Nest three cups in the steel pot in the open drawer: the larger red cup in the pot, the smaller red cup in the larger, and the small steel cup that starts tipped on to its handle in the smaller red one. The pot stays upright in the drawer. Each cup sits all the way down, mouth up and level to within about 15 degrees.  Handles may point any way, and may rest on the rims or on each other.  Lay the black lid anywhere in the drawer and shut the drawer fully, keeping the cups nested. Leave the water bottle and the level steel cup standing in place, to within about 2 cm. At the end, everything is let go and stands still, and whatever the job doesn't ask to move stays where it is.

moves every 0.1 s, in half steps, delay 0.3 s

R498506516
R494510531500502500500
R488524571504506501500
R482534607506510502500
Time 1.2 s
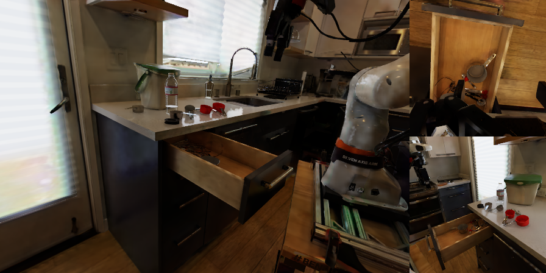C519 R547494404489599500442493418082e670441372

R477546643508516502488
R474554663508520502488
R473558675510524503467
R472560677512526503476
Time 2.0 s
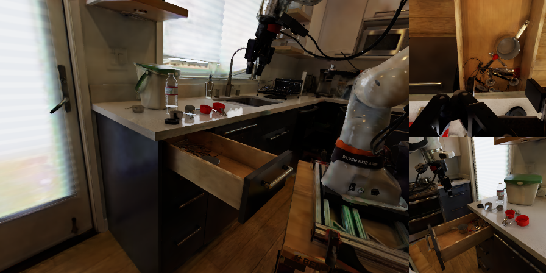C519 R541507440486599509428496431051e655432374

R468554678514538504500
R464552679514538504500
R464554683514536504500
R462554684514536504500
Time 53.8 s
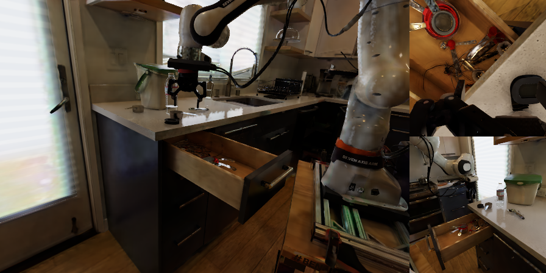C519 R480541450500600500401500511082e588432411

R460522518
R473522509
R480522505
R484522504
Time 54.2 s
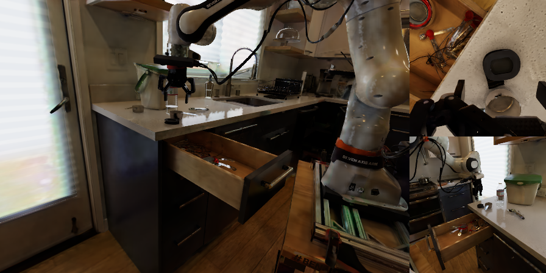C519 R471539457500600500402500518082e580438416

R486522505
R489520503
R491514504
R495508503
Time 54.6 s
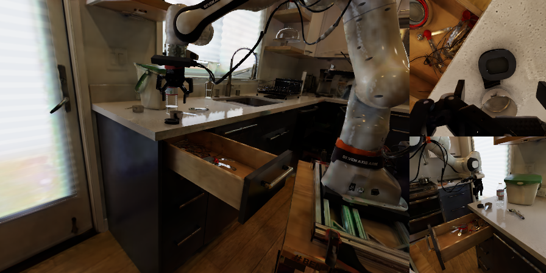C519 R470540458500600500402500518082e578439417

hold
hold
R502494499
R502496499
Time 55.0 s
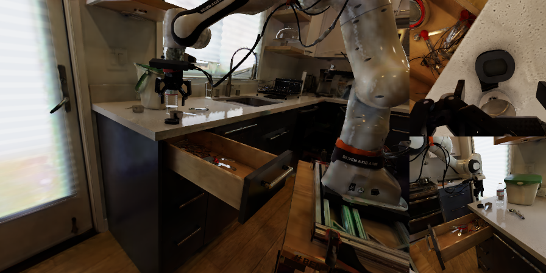C519 R469543458501600500402501518082e577441417

R503496497
R505498497
R505498497
R504498499
R504498499
R504498499
R504498499
R504498499
R504498499
R504500499
R504500499
R504502499
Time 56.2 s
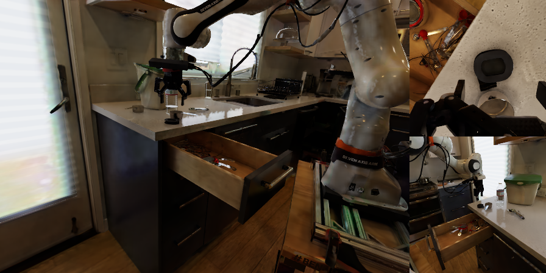C519 R468542458500600500402500518082e577441417

R504502499
hold
hold
hold
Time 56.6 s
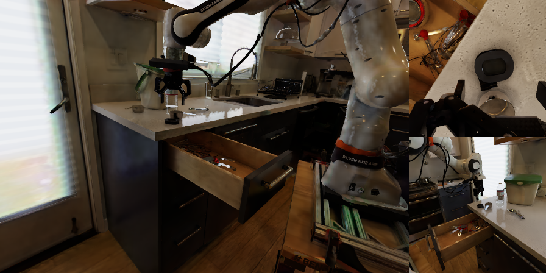C519 R469542458501600500402501518082e577440417

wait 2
R494514500
R492530500
R489552501
R485572502
R481578503
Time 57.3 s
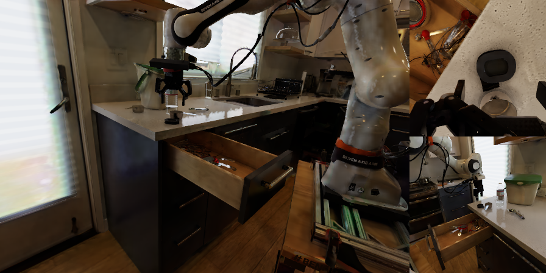C519 R470543458501600500402501518082e577441417

R480576505
R480564505
R482554506
R484542506
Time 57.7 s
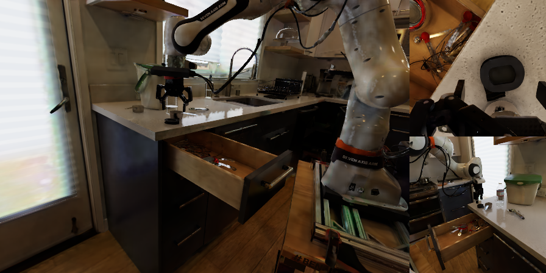C519 R470551457502600499402502518082e575442418

R488536505
R488526505
R486520505
R484514504
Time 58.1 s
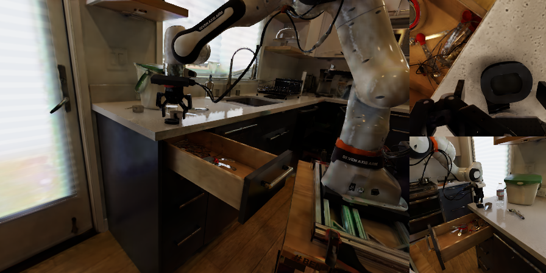C519 R471557457502600499402502518082e573444419

R482512504
R484512504
R489510503
R493506504
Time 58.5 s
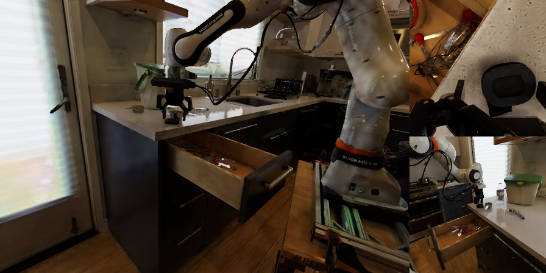C519 R470559457501600499402501518082e573444419

R493500502
R495496503
R496496501
R496498501
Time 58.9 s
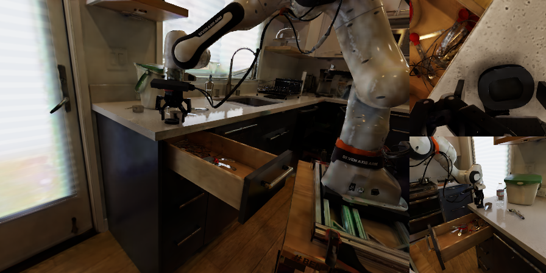C519 R470560458501600500402501517082e572445419

hold
hold
hold
hold
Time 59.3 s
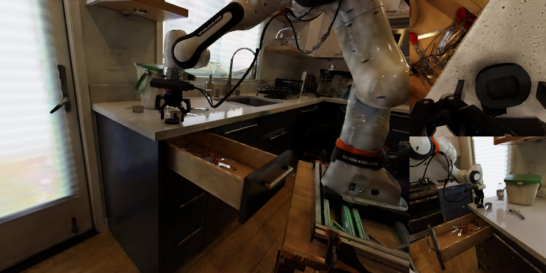C519 R469560458500600500402500518082e572445419

hold
R504498499
R504498499
R504498499
R504498499
R504498499
R504498499
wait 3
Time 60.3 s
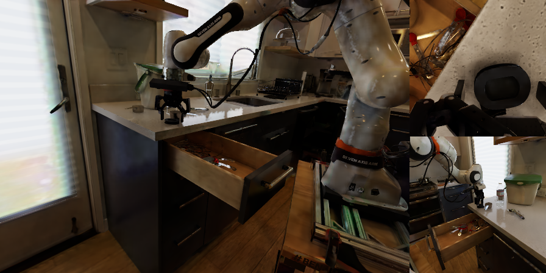C519 R469560458500600500402500518082e572445420

R500498500500502500460
R500498500500502500460
R500498500500500500460
R501498498500500500460
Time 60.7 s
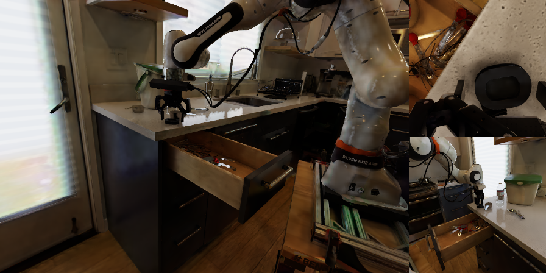C519 R469560458501600500402501518080e572445420

R502500499500500500460
R502500499500500500460
R502500499500500500460
hold
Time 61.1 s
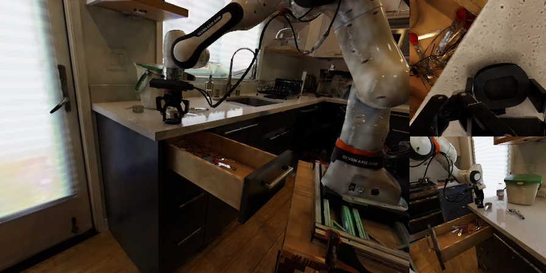C519 R469560458501600500402501518063e572445420

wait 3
R502484499
R503470497
R527460484500498500490
R549456470499496502490
R593466444499488502490
R630474422499480502490
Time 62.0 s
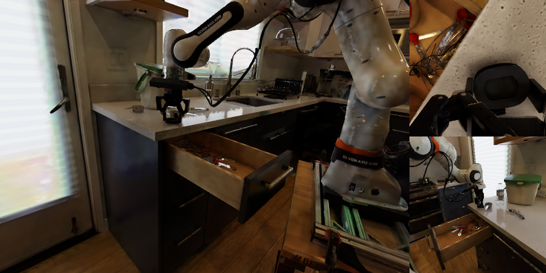C519 R469558458501600500402501518063e574443418

R653484404499468504490
R668490397498460506490
R674494395498456508490
R676496397498452508490
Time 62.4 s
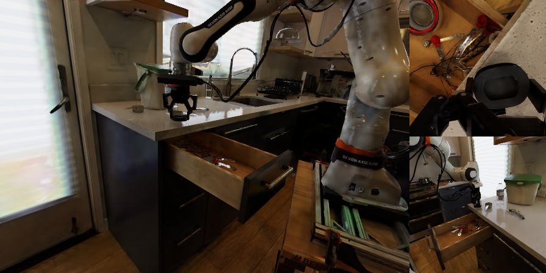C519 R482554450503600500401503511063e583436413

R675496399500450508490
R673496401499448510490
R668508403501448511490
R665518407501448513490
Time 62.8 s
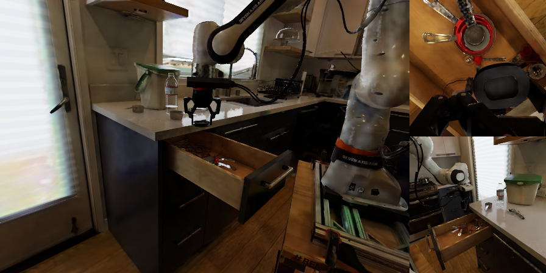C519 R507555435505600499401505489063e600427404

R650550415501452513490
R638576424501456513490
R606610443503464511490
R579632459502470509490
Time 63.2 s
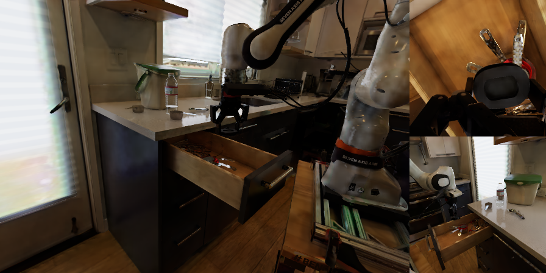C519 R531559420505600499407504464063e617423395

R545634477502480509490
R520630489498488506490
R501614496499492504490
R489600503
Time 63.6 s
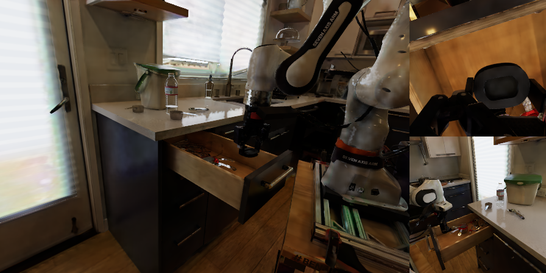C519 R547575411502600501413502451063e618423394

R484582504
R480566507
R476552504
R475542500
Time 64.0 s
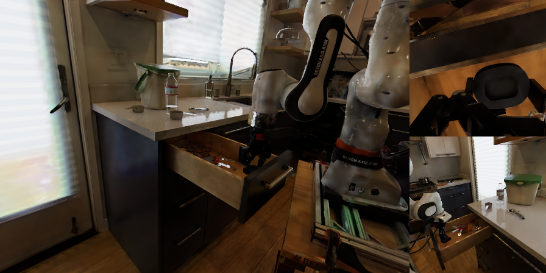C519 R550590411502600501415502447063e601426401

R477528500
R479518501
R479510503
R481504503498500506490
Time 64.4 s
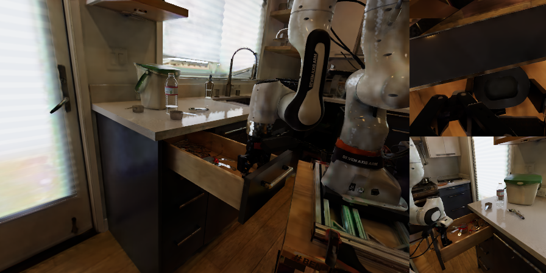C519 R549596411503600501415503447063e591430405

R481502501498500506490
R483502502498500506490
R485502500
R492504500
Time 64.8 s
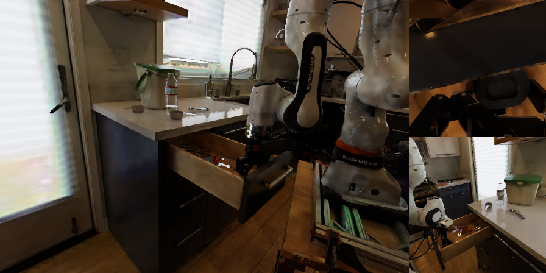C519 R549597411502600500415502447063e588431405

R496502499
hold
hold
hold
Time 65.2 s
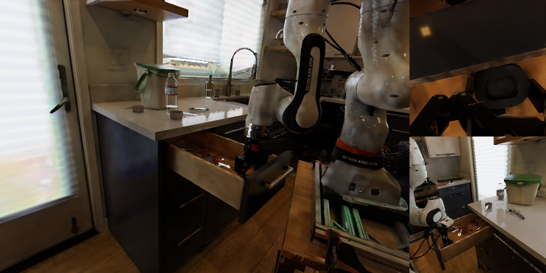C519 R547597411500600500415500447063e588431406

hold
R500498500500500500514
R500498500500500500513
R500498500500500500513
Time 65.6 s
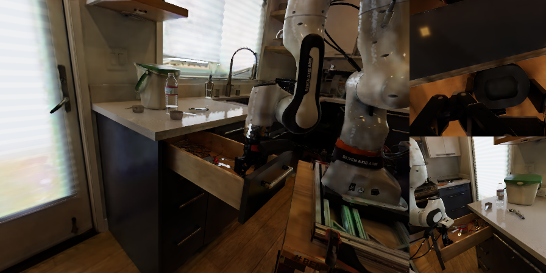C519 R547597411500600500415500447063e587431406

R499498502502500501508
hold
hold
hold
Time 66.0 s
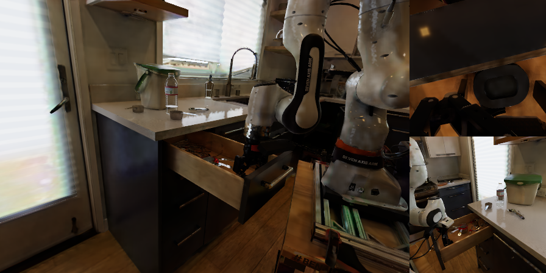C519 R547597411500600500415500447076e587431406

hold
hold
hold
hold
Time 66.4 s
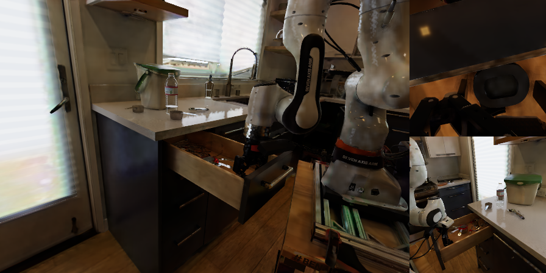C519 R547597411500600500415500447076e587431405

R502484501
R502468499
R503430497
R511396497
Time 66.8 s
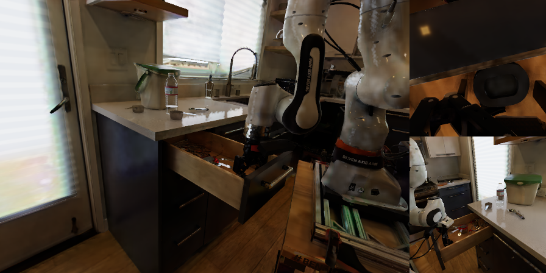C519 R547597411500600501415500447076e589431405

R521356491498494493480
R534328482494488492480
R545326454490482489460
R556336430486478490460e752506390
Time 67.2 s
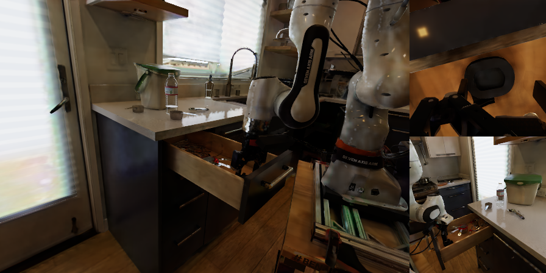C519 R544588410500600499414500449074e601427400

R567382395481474487460e703520421
R575424373477472486460
R578478361477472484464
R576518359475472483473
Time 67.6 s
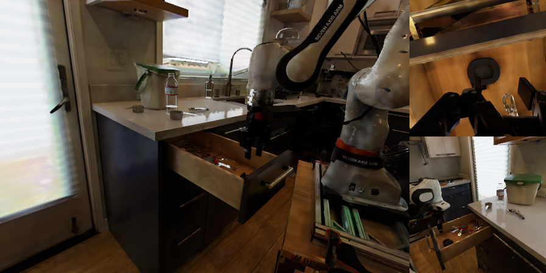C519 R548565401507599493418502442036e629423388

R564558382477476484482
R553586408479480484492
R532596442485484488500
R517602467488488489500
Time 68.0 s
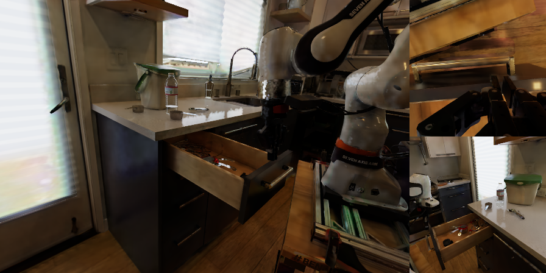C519 R558563381515598485426501432000e639425386

R508588479492492492500
R502574484491496494500
R496548482493498496500
R494528484495498497500
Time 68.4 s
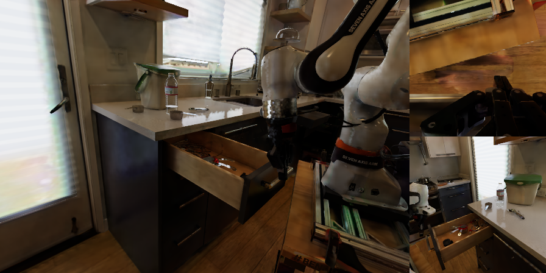C519 R562575376520596482430501428000e627423388

R493514486494498498500
R493508486
R495506488
R495506488
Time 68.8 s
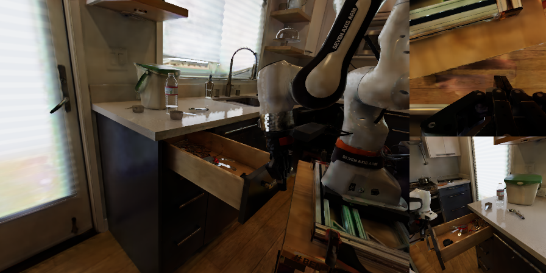C519 R563581375522596481430502428000e617423390

R496506491
R497504495
hold
hold
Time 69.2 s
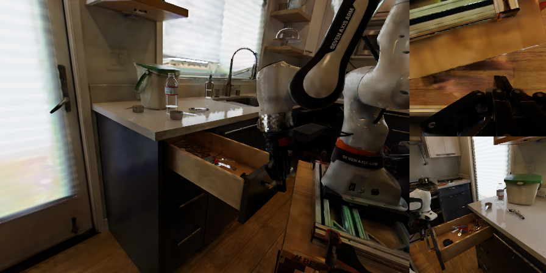C519 R562581374522595479431500428000e615423390

hold
hold
hold
hold
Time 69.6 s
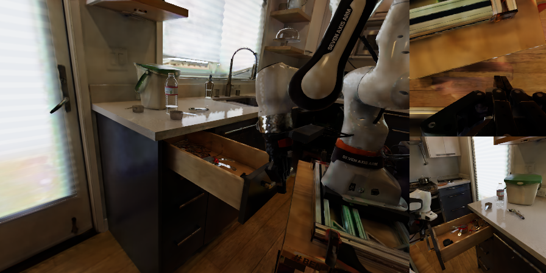C519 R562582374523595479431500427000e614423390

hold
hold
R494500507
R486500515
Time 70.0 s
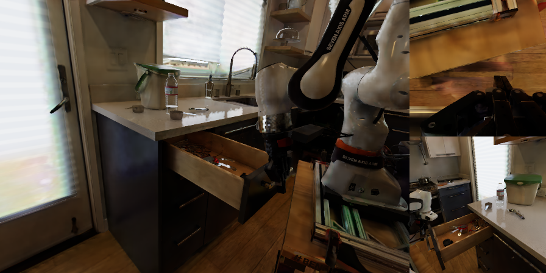C519 R562582374522595479431500428000e614423390

R474500526502498501500
R464500536504498501500
R449502551505498503500
R433504567507500506500
R417506582510502509500
R405506593513504512500
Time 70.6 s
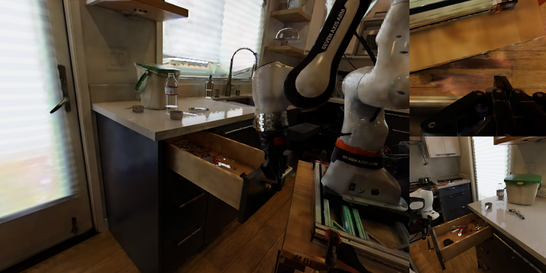C519 R558581377522595480432500427000e612423391

R400508596515504514500
R400508596516504517500
R401508594516504517500
R404508591518504517500
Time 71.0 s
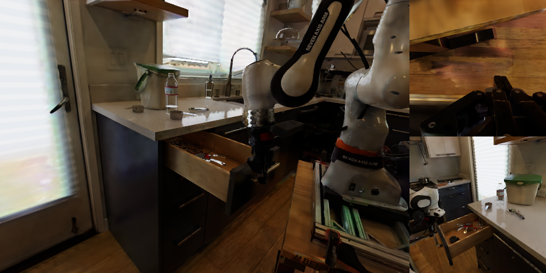C519 R547581387517597484433500426000e606424394

R406510591518504517500
R406510589518504517500
R406510591518504517500
R404510591518504519500
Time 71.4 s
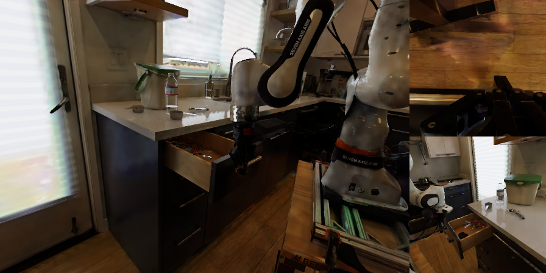C519 R534582400508599492433500426000e600426398

R404510591518504519500
R403510593518504519500
R403510593518504517500
R402510590518504517500
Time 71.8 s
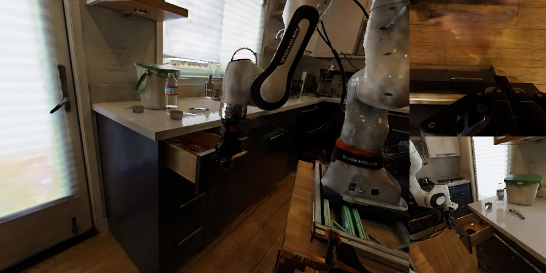C519 R522582412499600501433500426000e594428402

R399508587516504517500
R399508587516502517500
R399506585515502514500
R401506586515502514500
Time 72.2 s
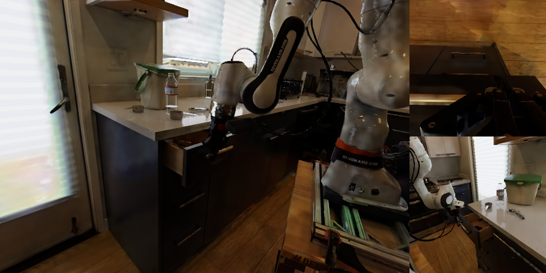C519 R510583424490599509432500427000e587432406

R407506577512502511500
R416506569510500509500
R429506558509500506500
R437504550507498504500
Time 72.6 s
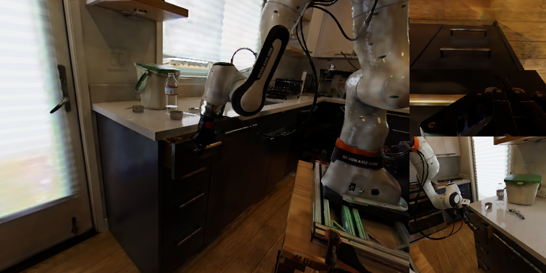C519 R498583436484598514431500427000e581436408

R450502543505498503500
R455500536
R463500530
R469500525
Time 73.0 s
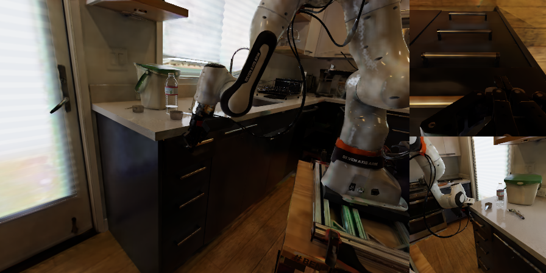C519 R490584443482597517430499428000e576439410

R477500519
R477496517
R479494517
R479492517
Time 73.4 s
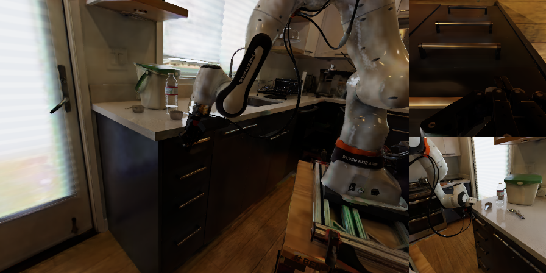C519 R487585445481597517431499428000e574441412

R479492517
R479492517
R479492517
R479492517
R490490506
R501486496
R525476476501498498514
R547466454499498496508
R571430434496498493540
R587396419494500490540
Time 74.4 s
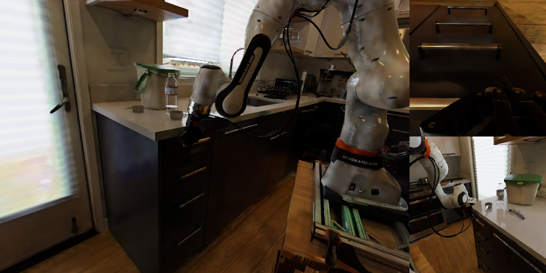C519 R487585445482597517431499428002e575440411

R591372422495500488540
R592360433495498488540
R581382451496498491540
R572408463498498493540
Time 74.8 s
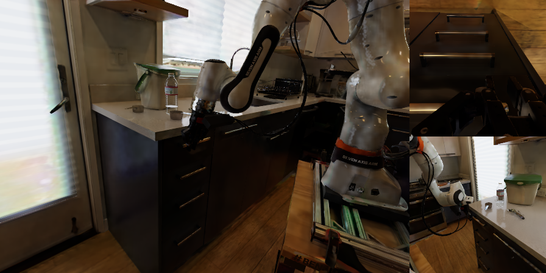C519 R493576436484598514431499428028e584434408

R556446475500498494536
R543476484500498494527
R534492490499500496519
R527498493499500496510
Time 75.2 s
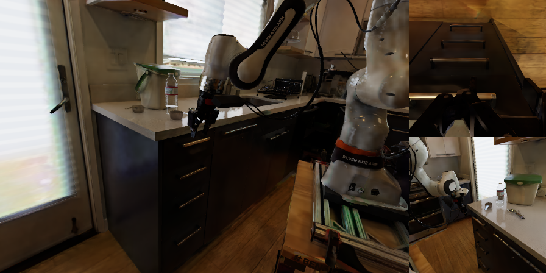C519 R500561430485598512431499428064e598427403

R522496493
R519494492
R516492494
R512492495
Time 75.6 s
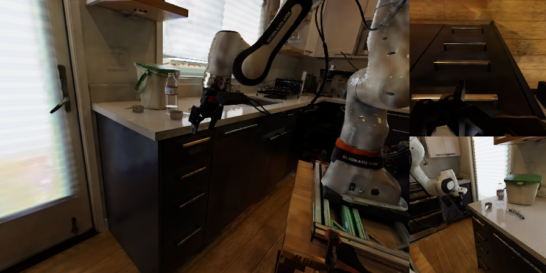C519 R502561430486598512431499428082e601426402

R509494496
R505498497
hold
hold
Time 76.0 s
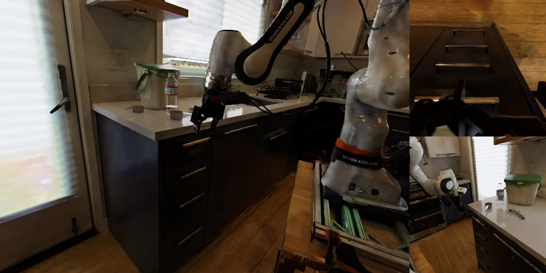C519 R504560429487598512431500427082e602425401

hold
R496502499
R496502499
R496502499
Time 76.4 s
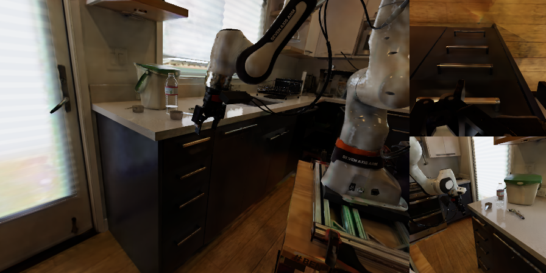C519 R504560429487598512431500427082e603425401

R496502499
R496502499
hold
hold
R498502501
R498502501
R498502501
R498502501
R498502501
R497502503
R497502503
R497500503
R497500503
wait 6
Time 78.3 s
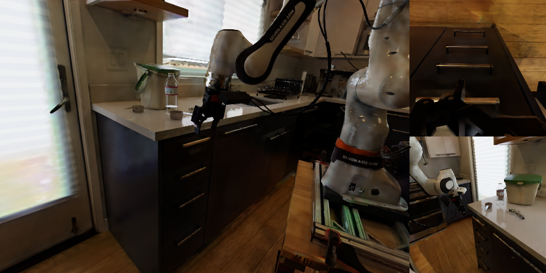C519 R504560429487598512431500427082e603425401

done
